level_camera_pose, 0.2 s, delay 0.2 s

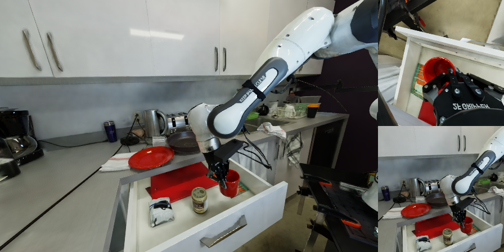R 123 369 416, 30 94 -14, -77 15 -62, 8. Camera 351, -2 25 97, 100 7 0
R531592354530594486423515438008

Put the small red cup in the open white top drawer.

R528610351528594483421512440000
